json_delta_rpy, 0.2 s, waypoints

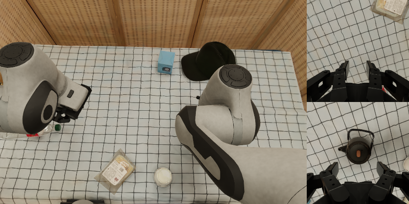R 361 -181 163, 0 0 -100, -95 32 0, 74. L 360 255 224, 1 0 -100, -95 32 -1, 35. Camera 141 -14 870, 37 1 -93, 4 -100 0

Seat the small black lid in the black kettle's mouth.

{"right": {"position": {"x": -3.0, "y": 1.9, "z": 8.4}, "grip": 1.00}, "left": {"position": {"x": 0.1, "y": 0.2, "z": 0.0}, "rotation": {"roll": 0.0, "pitch": 0.1, "yaw": 0.1}}}
